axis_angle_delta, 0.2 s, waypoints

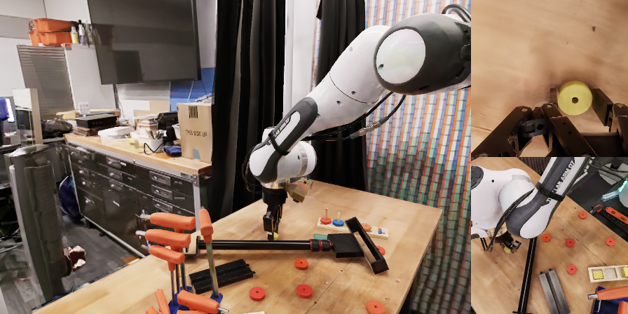R 628 -181 14, 0 0 -100, -36 93 0, 36. Camera 153 463 475, 68 -69 -25, -72 -70 -2

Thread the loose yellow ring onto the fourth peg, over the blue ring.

position: -0.2 -0.2 2.5; rotation: -0.12 -0.20 -0.97 0.2; gripper: 0.0
